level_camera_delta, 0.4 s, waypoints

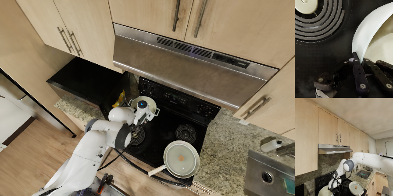R -20 1196 592, 4 99 15, -14 -14 98, 6. Camera 1279, 0 82 57, 100 0 0

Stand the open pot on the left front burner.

R498474495500500499495
